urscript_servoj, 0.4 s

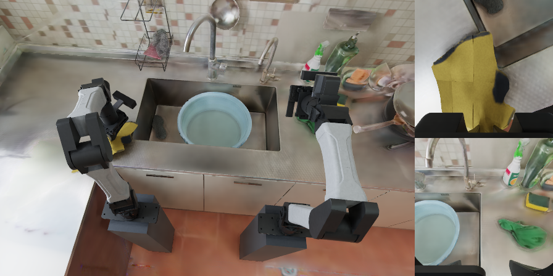R joints -1 71 72 -41 1 -1, 336 -286 236, 76 -2 -65, -1 -100 2, 73. L joints 20 98 71 -62 0 47, 250 404 79, 2 1 -100, -45 -89 -2, 16. Camera -189 -5 933, 49 3 -87, 9 -100 1
servoj([-0.0115, 1.2425, 1.2483, -0.7160, 0.0157, -0.0162]) # right
rq_move(4) # right
servoj([0.3458, 1.7021, 1.2391, -1.0788, -0.0015, 0.8141]) # left
rq_move(200) # left

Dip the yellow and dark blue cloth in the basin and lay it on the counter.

servoj([0.3476, 1.6799, 1.3252, -1.1645, -0.0031, 0.8160]) # left
rq_move(255) # left
